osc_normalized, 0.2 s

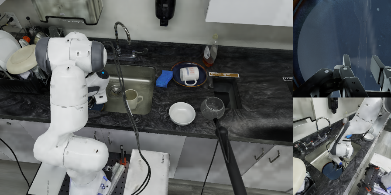R 469 160 -107, 6 40 -92, 99 -16 0, 34. Camera -263 -297 944, 62 9 -78, 14 -99 0

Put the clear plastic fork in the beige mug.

[0.000, 0.002, -0.024, 0.000, 0.000, 0.000, 0.23]
